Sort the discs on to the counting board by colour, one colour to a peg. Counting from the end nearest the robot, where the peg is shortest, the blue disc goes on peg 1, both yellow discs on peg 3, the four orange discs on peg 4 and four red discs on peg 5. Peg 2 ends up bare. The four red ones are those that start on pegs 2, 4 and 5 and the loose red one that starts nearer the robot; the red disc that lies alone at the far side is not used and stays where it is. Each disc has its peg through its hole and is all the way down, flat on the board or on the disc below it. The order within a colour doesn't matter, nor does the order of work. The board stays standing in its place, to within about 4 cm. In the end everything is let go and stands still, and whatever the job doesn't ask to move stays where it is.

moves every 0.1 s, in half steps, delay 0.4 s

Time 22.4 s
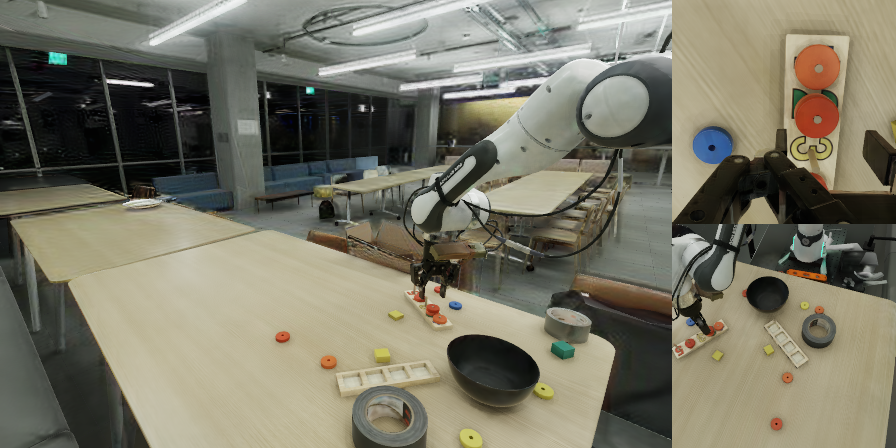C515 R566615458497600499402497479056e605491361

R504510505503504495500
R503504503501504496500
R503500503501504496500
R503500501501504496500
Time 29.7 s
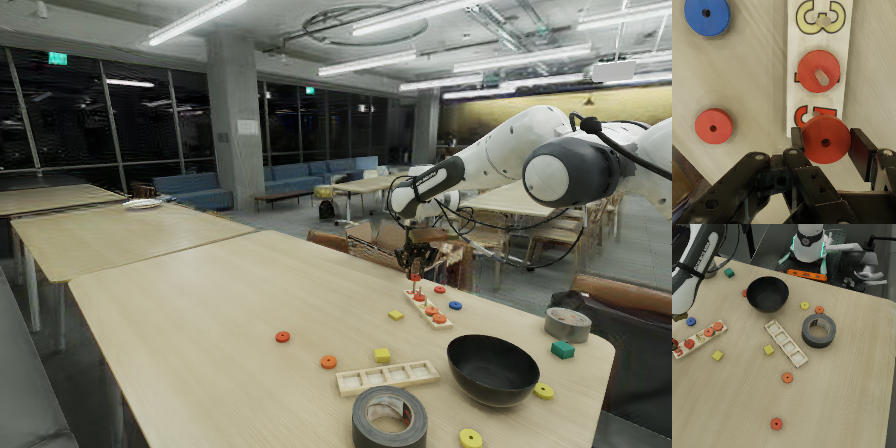C515 R561612488500600502402500481036e600512378

R501504504503500501490
R501502504
R502502506503500501490
R502504506503500501490
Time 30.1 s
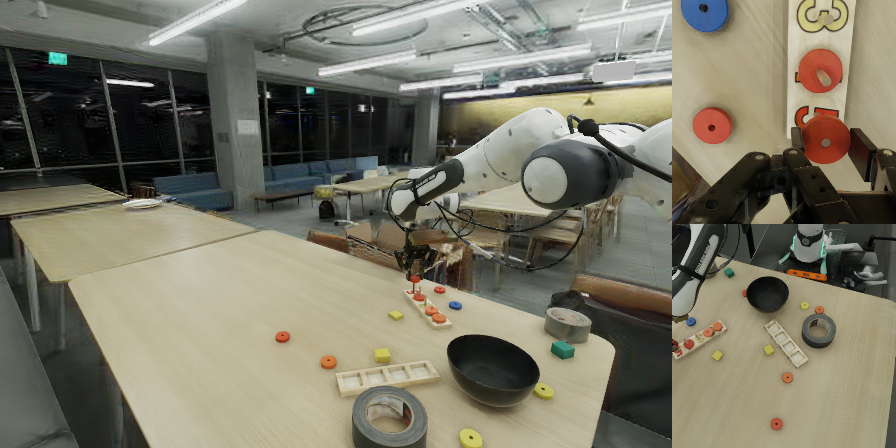C515 R561613489500600503402500481036e599513378

R500504506
R502504506503500501490
R502510499
R504516494498500501490
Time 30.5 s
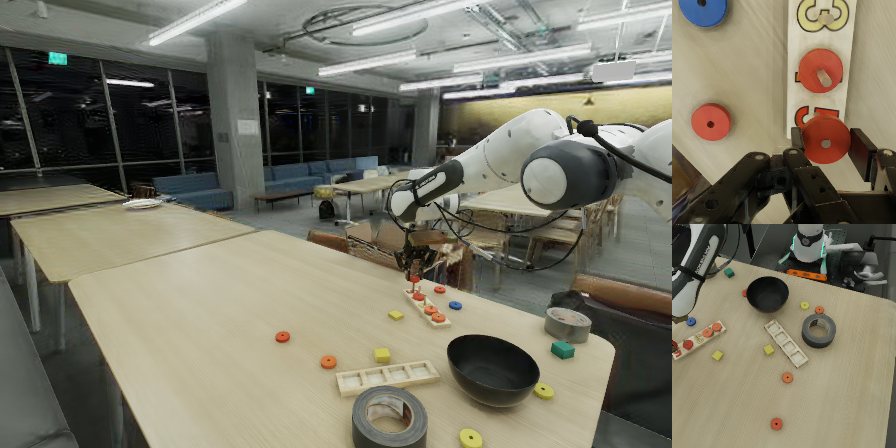C515 R561613490499600504402500481036e599513378

R505520488
R507522483496500499490
R506524481494500500490
R508524479494500500490
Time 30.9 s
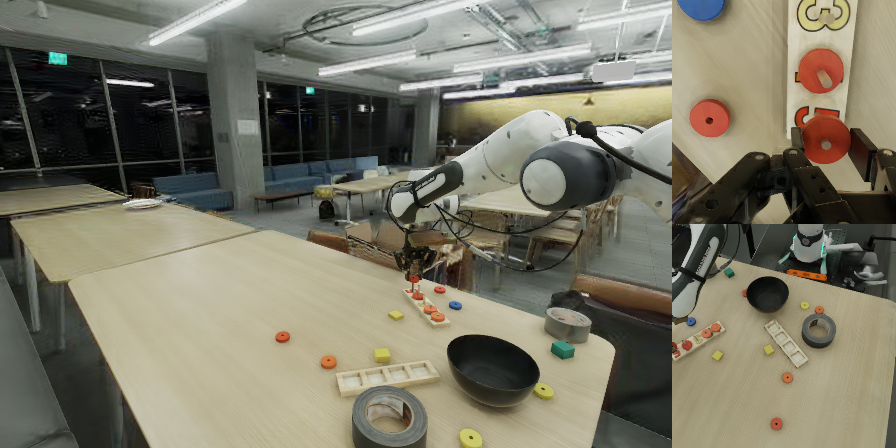C515 R561614491499600505402500481036e599514378

R506524481
R506522486
R505522488
R505522490
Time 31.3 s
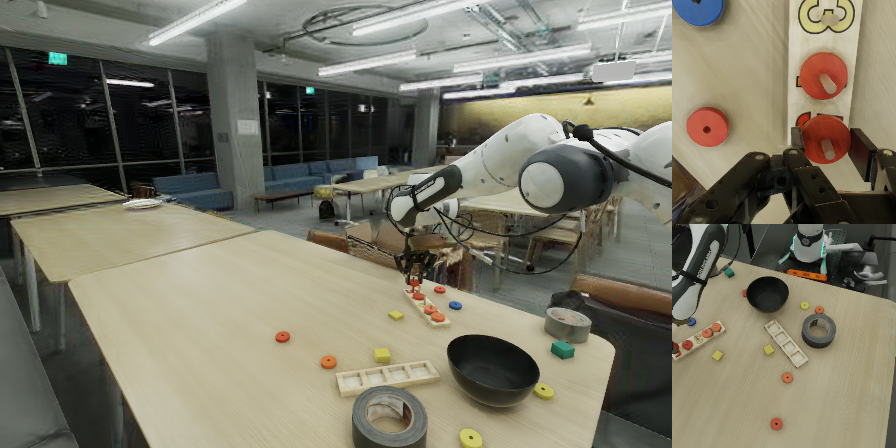C515 R561617490500600504402500482036e599515379

R503522491
R504522492
R504516492
R504510492
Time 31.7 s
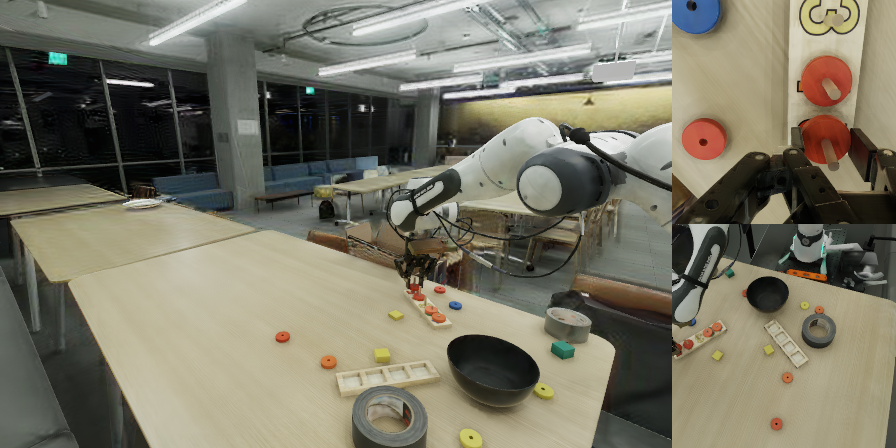C515 R561621489500600502402500482036e599516379

R504504492
R504502492
R504502492
R504502492
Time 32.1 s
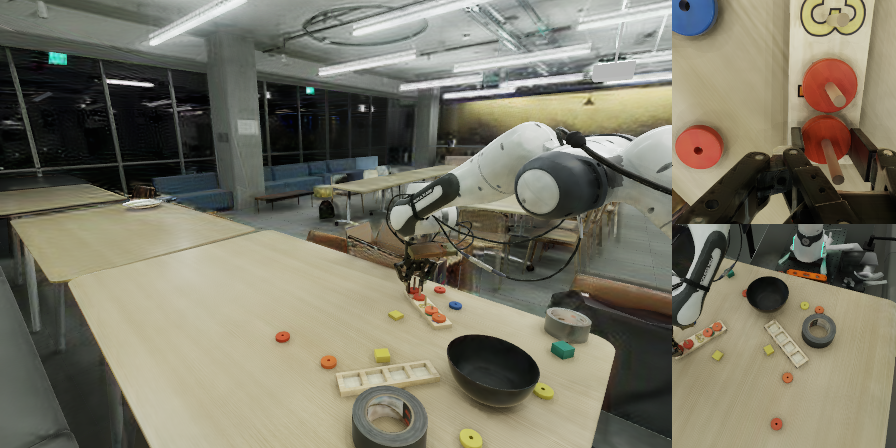C515 R561623489500600502402501482036e598517380

R504502492
R504502492
R504502492
R504502492
R504502492
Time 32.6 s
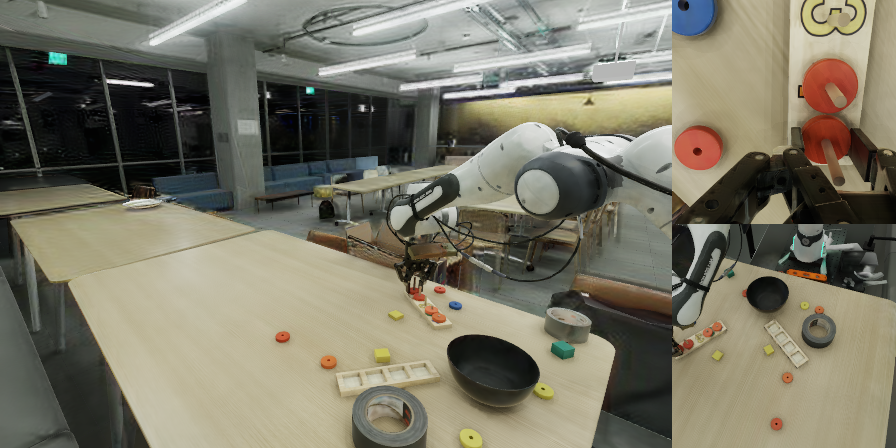C515 R561624489500600502402500482036e598517380

R504502492
R503502495497500499520
R503500495497500499520
R503486495497500499520
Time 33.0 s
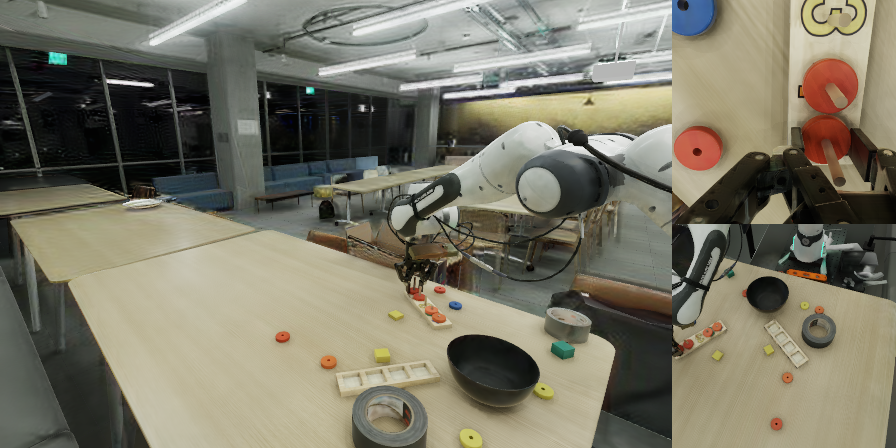C515 R561624489499600502402499482036e599516380

R500464500499500498512
R499422504
R499388503
R502374493
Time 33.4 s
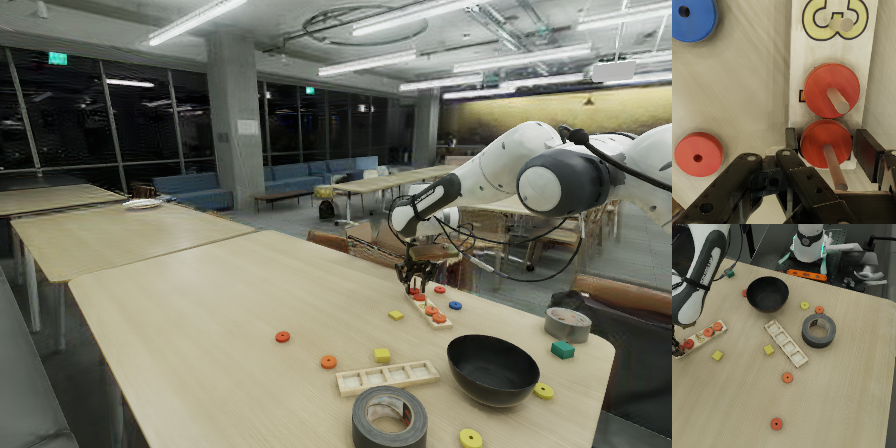C515 R562625488499600502402500482048e599516380

R506374486
R513414462496500495500
R521456441496502493500
R521518441495502491500
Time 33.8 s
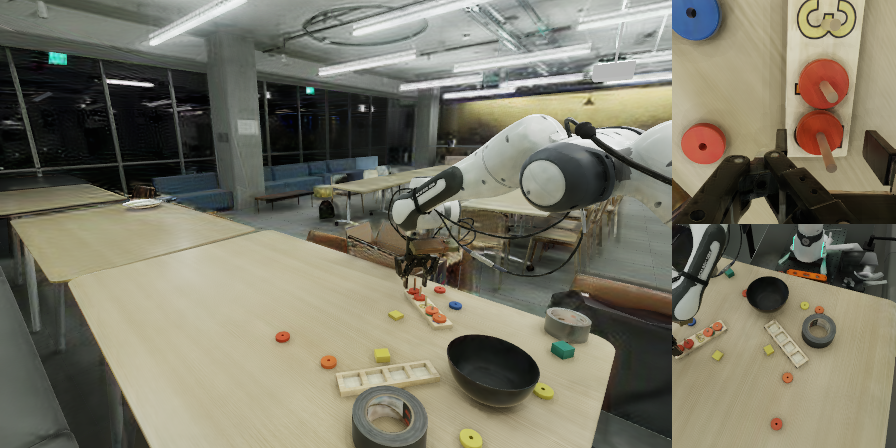C515 R561617488498600502402498482056e600513378

R518562452497502490500
R513576477502502493500
R509578495504502494500
R504560507506500494500
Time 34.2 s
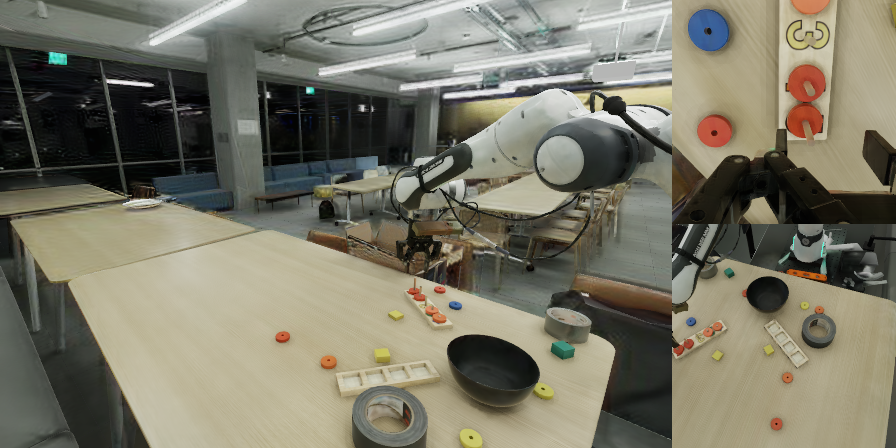C515 R561606483496600500402496482056e602506374

R499546515507500496500
R496530520505500496500
R494522521505500496500
R495510523506500498500
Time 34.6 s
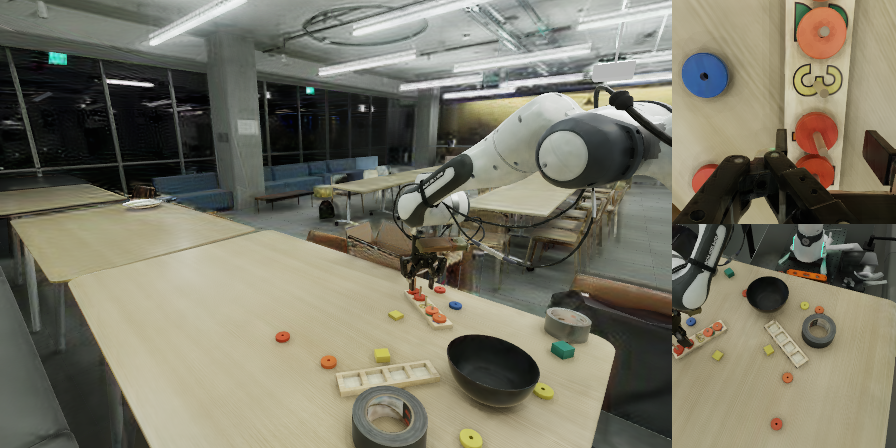C515 R564618477498600497402498482056e601505373

R493502525506500498500
R493496523506500498500
R493494523506500498500
R493494523506500498500
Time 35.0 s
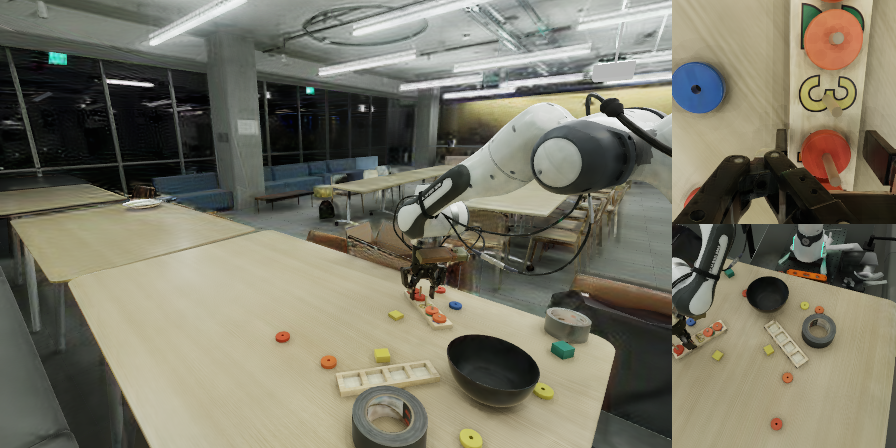C515 R564624476499600497402499482056e600507374

R493494523506500498500
R494494521
R495496518
R496500514
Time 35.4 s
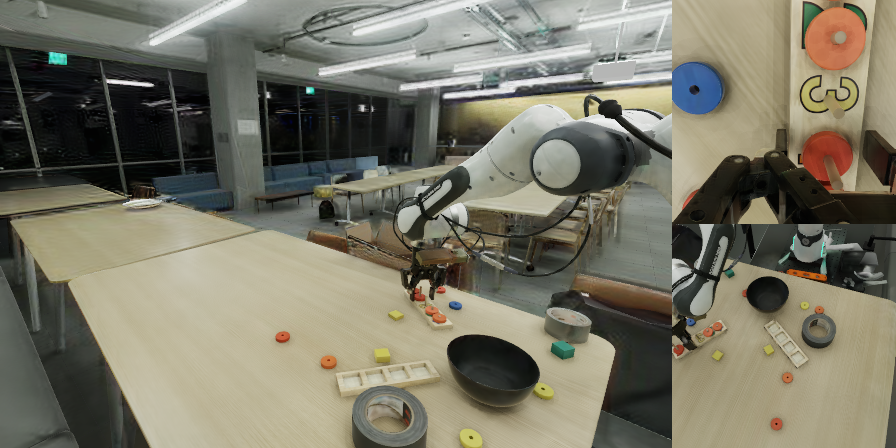C515 R564624476499600497402499482056e600507375

R501502508
R504504505
R505502503
R504500501
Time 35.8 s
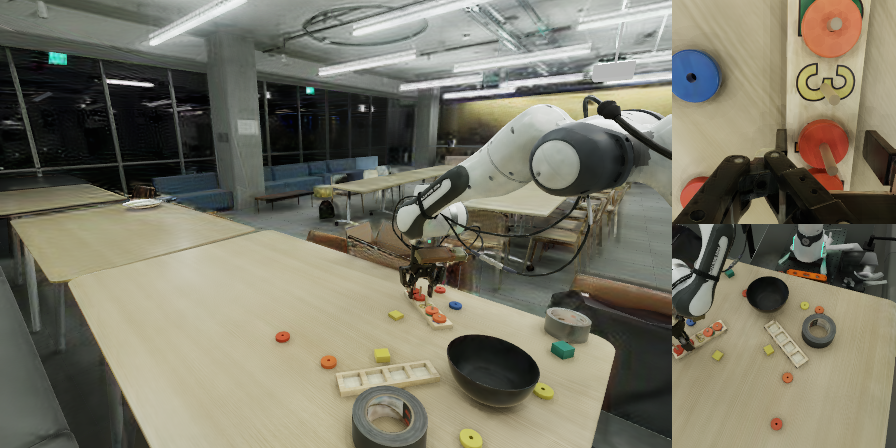C515 R563623478499600499402498482056e600508375

R504498499
R503496497
R501496496
R501498496
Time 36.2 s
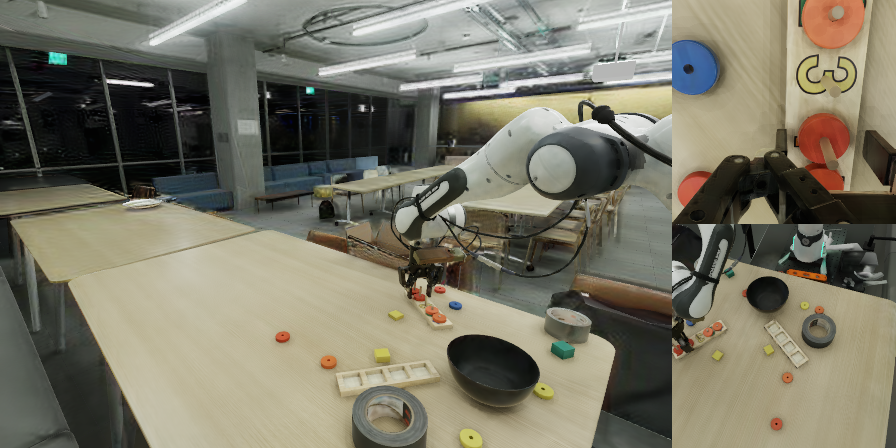C515 R563624479499600500402499481056e599509375

R501498496
R501498496
R501498496
R501498496
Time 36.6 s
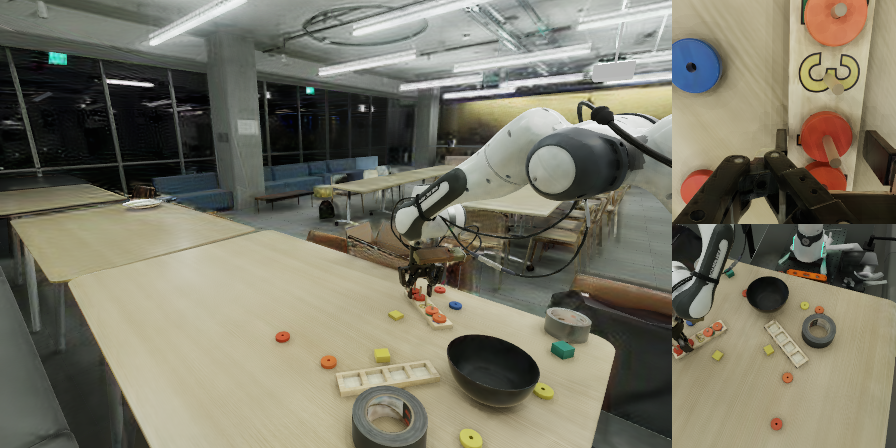C515 R563624479500600500402500482056e599509375

R501498496
R501498496
R501498496
R501498496
R501496497
R501496497
R501496497500500500464
R501498497500500500464
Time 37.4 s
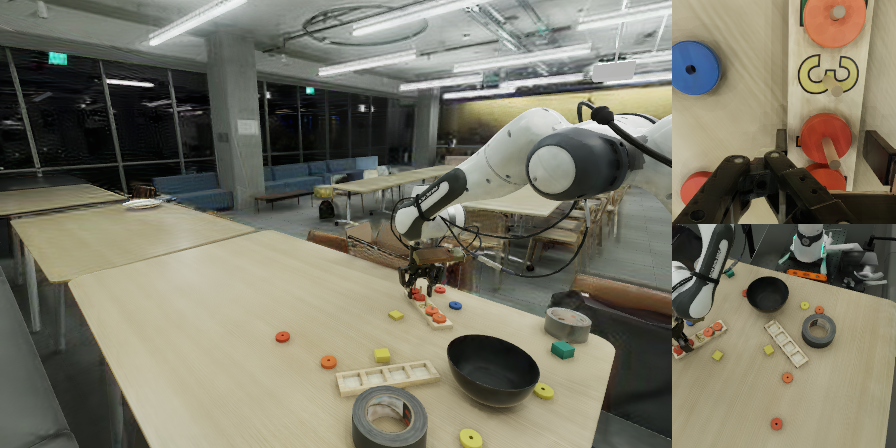C515 R563624479500600500402500482056e599509375

R501498497500500500467
R501500497500500500477
R501500497500500500484
R501500497500500500485
R501500497500500500485
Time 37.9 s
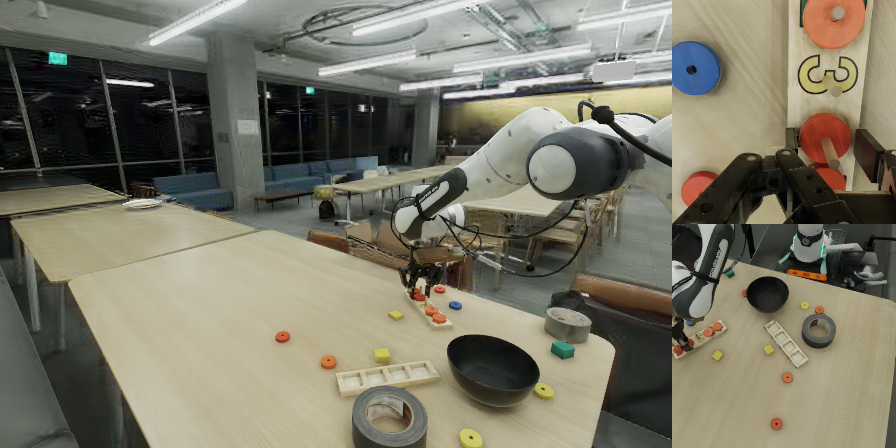C515 R563624479500600500402500482040e599509375

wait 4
R502488493
R503476491
R503458491
R503446491
R502438493
R503438495
